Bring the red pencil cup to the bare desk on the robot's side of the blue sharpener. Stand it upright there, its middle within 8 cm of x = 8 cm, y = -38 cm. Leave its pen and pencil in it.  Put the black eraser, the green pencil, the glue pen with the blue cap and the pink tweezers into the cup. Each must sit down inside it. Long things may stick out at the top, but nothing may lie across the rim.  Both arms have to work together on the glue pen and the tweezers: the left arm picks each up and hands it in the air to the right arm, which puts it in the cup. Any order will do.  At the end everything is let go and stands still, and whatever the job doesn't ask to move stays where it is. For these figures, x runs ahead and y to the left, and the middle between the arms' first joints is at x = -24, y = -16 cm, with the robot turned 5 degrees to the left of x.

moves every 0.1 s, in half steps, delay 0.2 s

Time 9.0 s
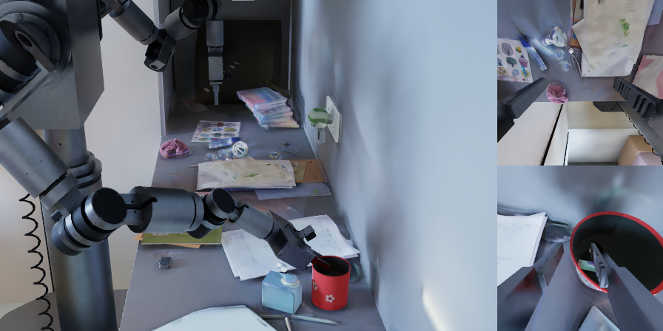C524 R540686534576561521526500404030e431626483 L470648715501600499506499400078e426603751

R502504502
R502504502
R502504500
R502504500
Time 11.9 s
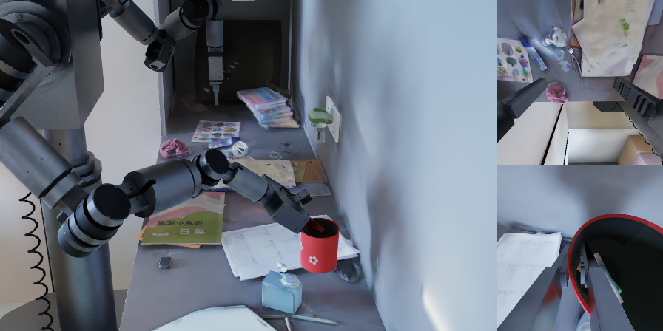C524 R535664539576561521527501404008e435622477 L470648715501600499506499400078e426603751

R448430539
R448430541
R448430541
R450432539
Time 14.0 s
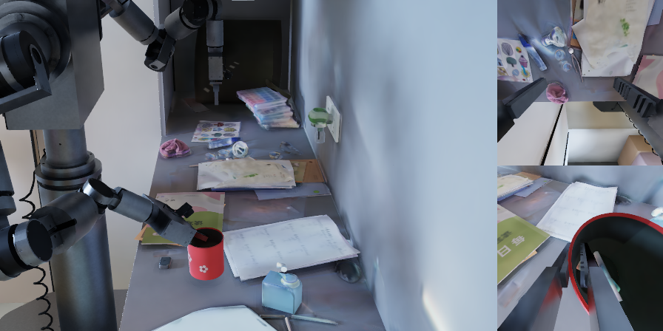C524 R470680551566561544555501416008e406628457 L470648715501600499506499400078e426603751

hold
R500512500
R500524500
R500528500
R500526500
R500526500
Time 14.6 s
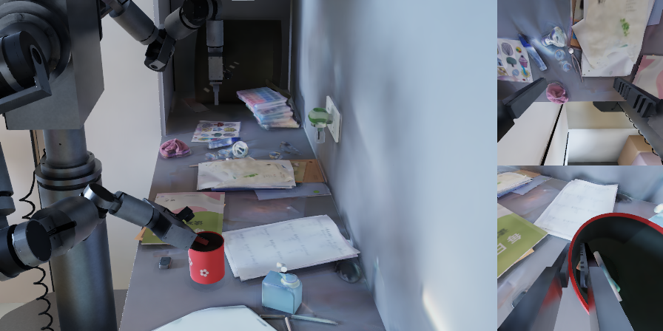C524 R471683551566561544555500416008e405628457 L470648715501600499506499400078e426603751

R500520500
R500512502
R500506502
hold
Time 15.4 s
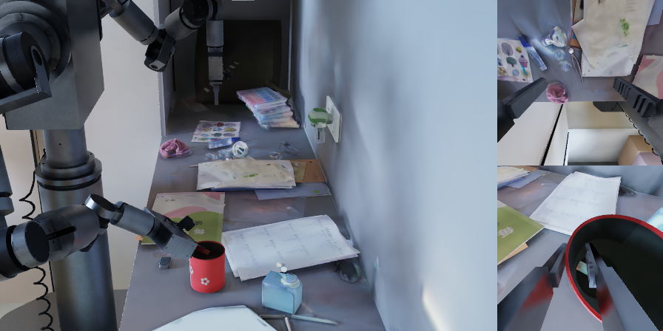C524 R471688551566561544555500416022e404629458 L470648715501600499506499400078e426603751

hold
hold
R498464502498496502517
R498428506496494502517
R493438512492488506500
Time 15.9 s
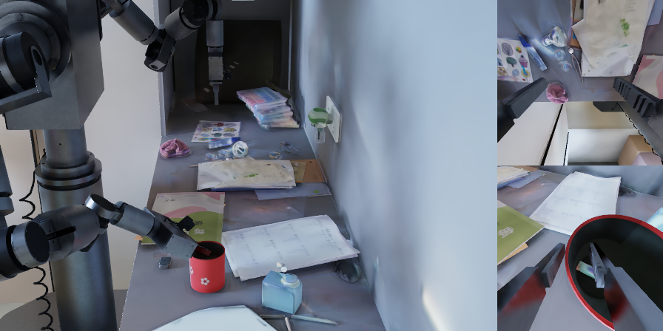C524 R470686551566561544556500417033e405629458 L470648715501600499506499400078e426603751

R487462521487478509500
R487468525485476511500
R487470525485476511500
R493484514492488508500e527492510
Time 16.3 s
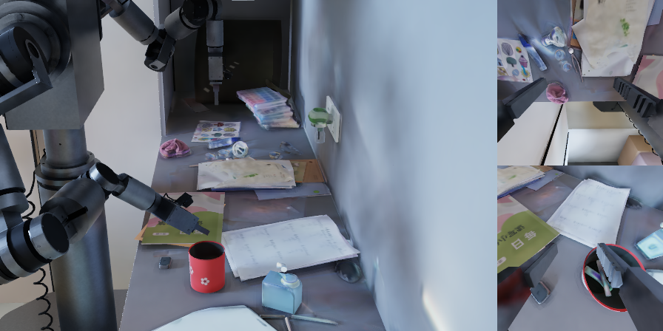C524 R468674555555569547567497426044e415624457 L470648715501600499506499400078e426603751

R500494504e498504504
hold
hold
hold
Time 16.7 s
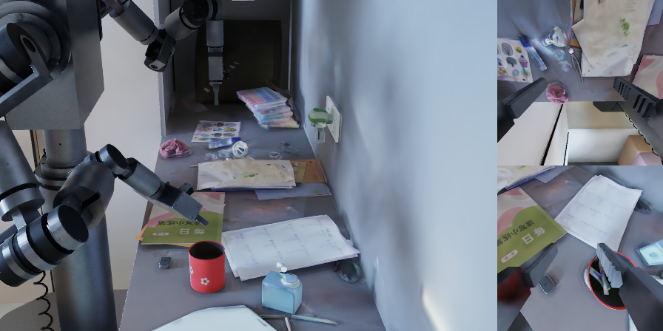C524 R467672557550572547571496430044e420622459 L470648715501600499506499400078e426603751

R494508502498496502500e500500500
R484526507492490506500e511500511
R467546512483484513500e527500524
R453558515477476519500e536498536
R443562513473470520500e544496543
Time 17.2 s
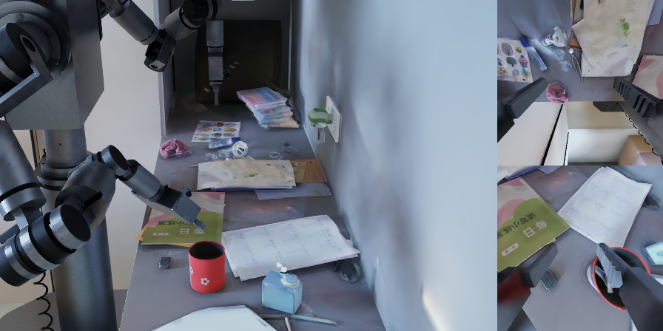C524 R464676558545576546575496434044e422622461 L470648715501600499506499400078e426603751

R435560508471466522500e547492547
R434552502471466522500e543490547
R440540497475468521500e538488542
R454528493481474515500e530488532
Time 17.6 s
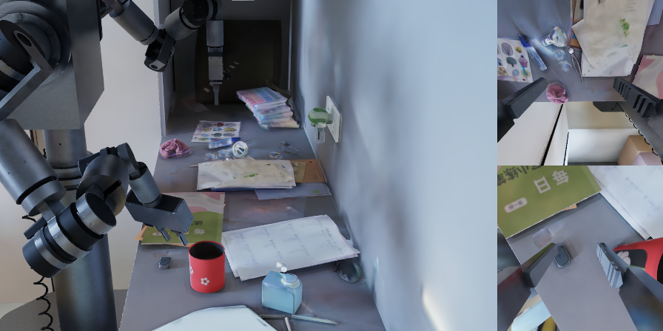C524 R449690560519592534590497457044e431621470 L470648715501600499506499400078e426603751

R472514494487486509500e519492519
R490504497496494504500e507498510
hold
hold
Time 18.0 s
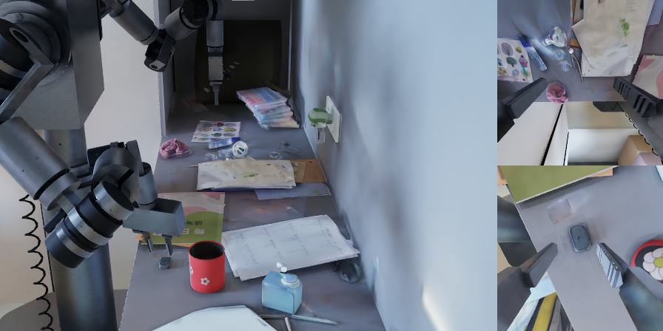C524 R443694559508596527595500469044e436620475 L470648715501600499506499400078e426603751

hold
hold
R502520504e502502506
R508556508e505502516
R510560507e505502516
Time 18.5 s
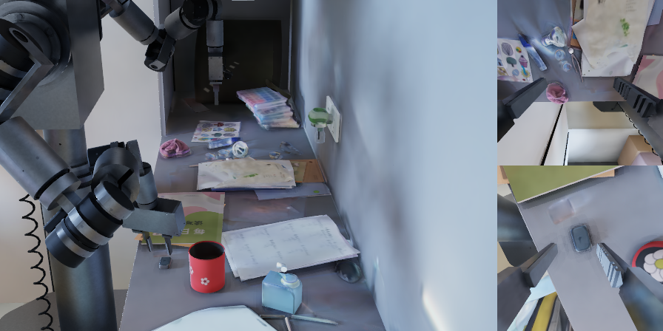C524 R443695559508596527595501470044e436620475 L470648715501600499506499400078e426603751

R504526502e502502508
R500504502
hold
hold
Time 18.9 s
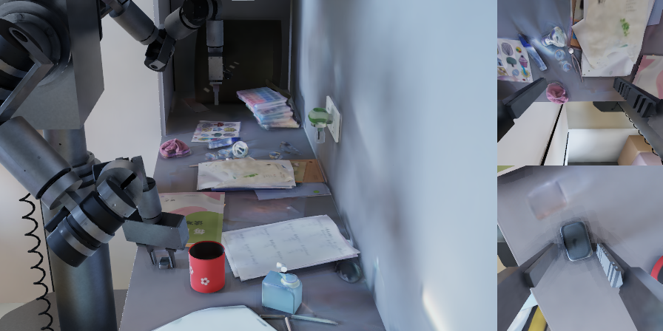C524 R444704560508596527595501470044e437619477 L470648715501600499506499400078e426603751

hold
R500502500
hold
R500502500
Re514488505
R500502500e518486507
R502502500
R500504500
hold
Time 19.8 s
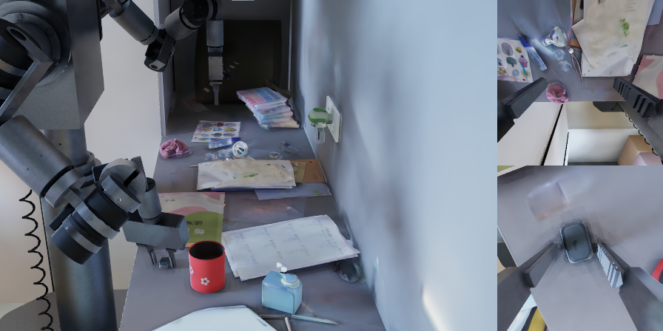C524 R444704560508596527595500470044e439618477 L470648715501600499506499400078e426603751

R502502500
R500504500
Re514488507
R500504500e514488507
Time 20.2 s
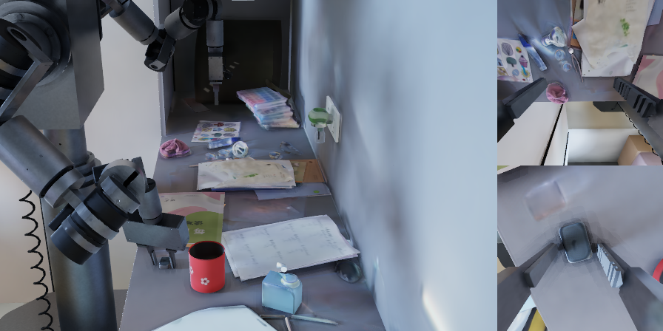C524 R444704560508596527595501470044e439618477 L470648715501600499506499400078e426603751

R500500500
R500500500
hold
hold
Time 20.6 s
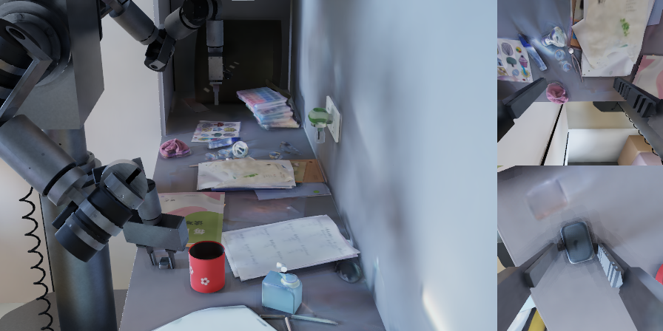C524 R444705560508596527596501470044e440617478 L470648715501600499506499400078e426603751

hold
R500498500
R500500500500500500460
R502502498500500500460
R500500500500500500474
R500500500500500500474
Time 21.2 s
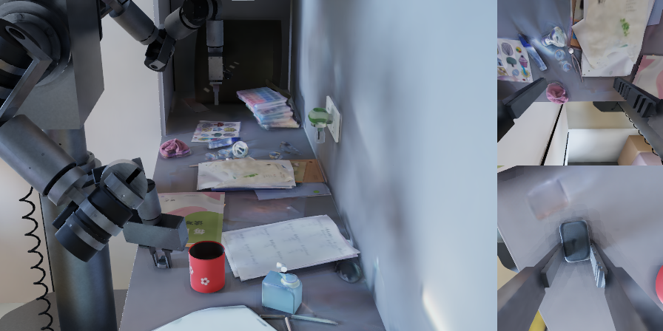C524 R444705560508596527596501471027e440617478 L470648715501600499506499400078e426603751

R500498500500500500474
R505466486498500500490
R508434472496500502490
R528432468490502503490
R546436467484504505490
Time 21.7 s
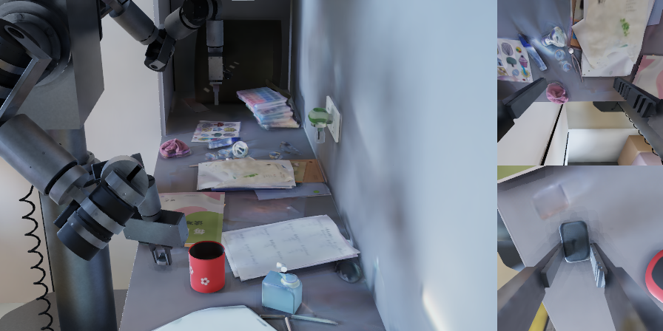C524 R444698558507596526596501471027e443612477 L470648715501600499506499400078e426603751

R552436465482504505490
R550434467484504505490e526462507
R552434467484504505490e516472507
R548436467482504507490
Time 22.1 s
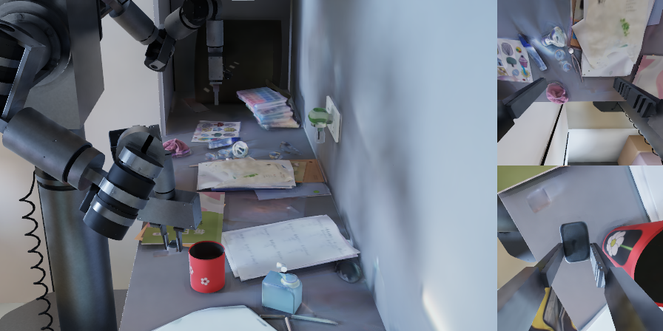C524 R454686551505599515595500468027e450602477 L470648715501600499506499400078e426603751

R529462484490502503490
R506490498e498502500
Re494510498
hold
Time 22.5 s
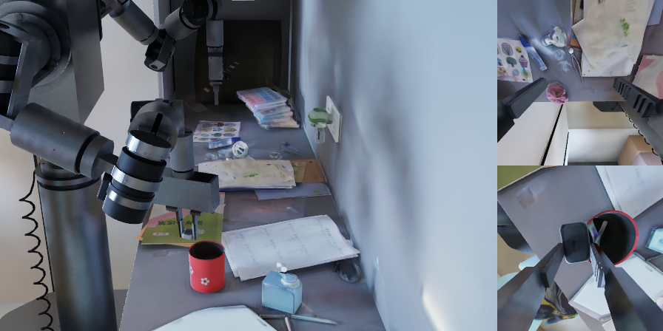C524 R461676546502600506594500466027e453597478 L470648715501600499506499400078e426603751

hold
hold
R512502495
R523504491
R525504491
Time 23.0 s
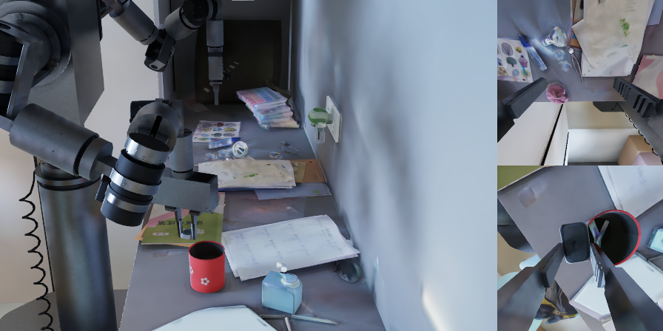C524 R462676546502600506594500466027e453598478 L470648715501600499506499400078e426603751

R527504491e490518495
R527504491e488522495
R523506489
R514502495
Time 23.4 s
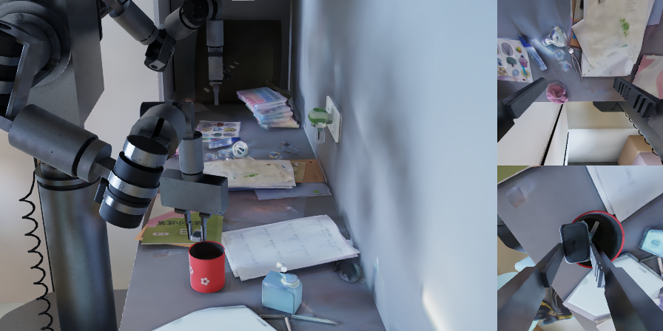C524 R467677544502600506594500466027e452599478 L470648715501600499506499400078e426603751

R506512498
R504524498
R504528498
R504526498
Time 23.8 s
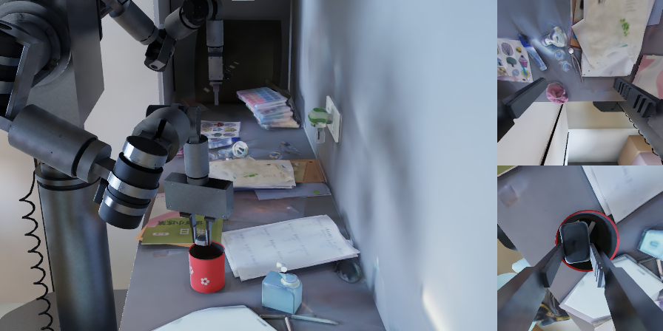C524 R470680543502600506594500466027e452599478 L470648715501600499506499400078e426603751

R504528498
R504526498
R502526498
R502526500
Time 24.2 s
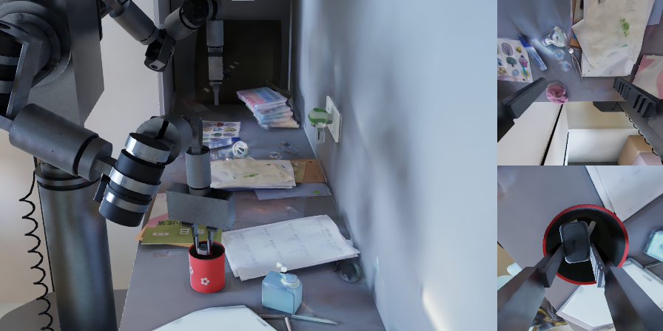C524 R471685543502600506594500466027e453598478 L470648715501600499506499400078e426603751

R500526500
R500528500
R500528500
R500528500
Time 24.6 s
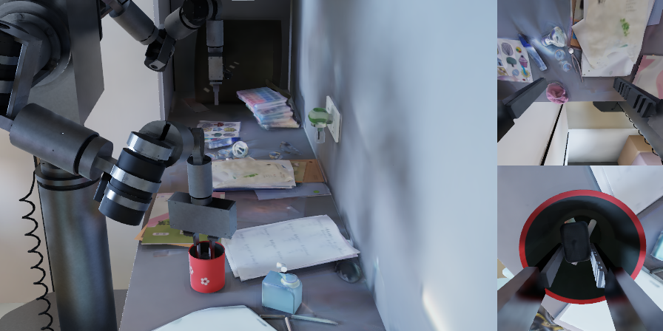C524 R471691542502600506594500466027e453597479 L470648715501600499506499400078e426603751

R500518500
R498506502500500500514
R498500502500500500506
hold
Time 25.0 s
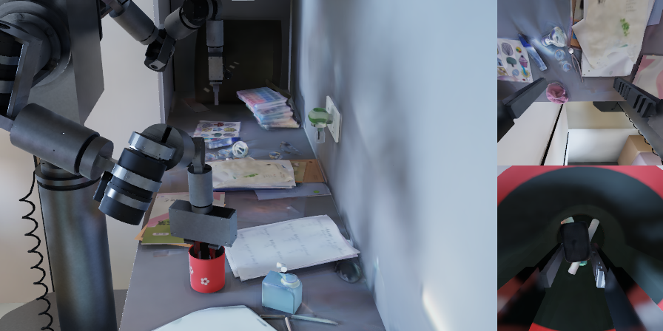C524 R471695542502600506594500466029e453598481 L470648715501600499506499400078e426603751

hold
hold
hold
hold
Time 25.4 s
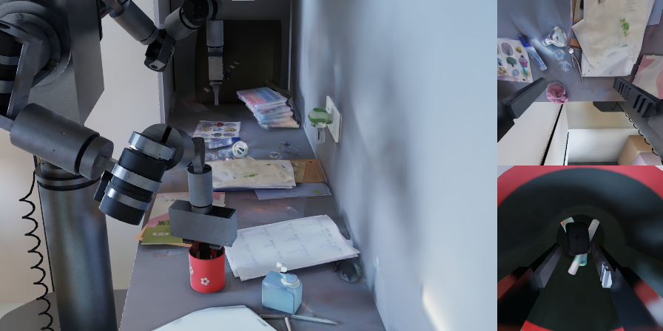C524 R471695542502600506594500466034e454597480 L470648715501600499506499400078e426603751

R500456500
R502412500
R504398498510502495489
R500402496519506491489e476498429
R502406494525510487500e459516418
R498410494529510488500
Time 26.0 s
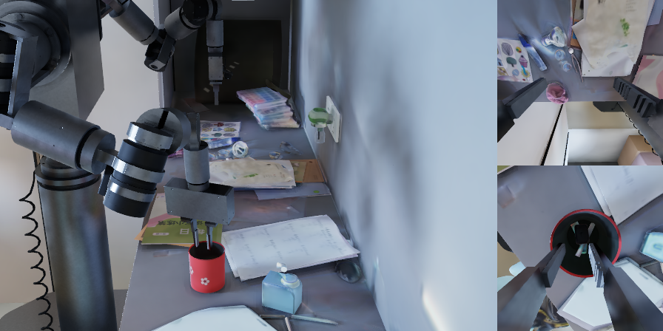C524 R471678543504599511594500466025e454592474 L470648715501600499506499400078e426603751

R502450494516506493500
R502488496e489510487
Re496512500
hold
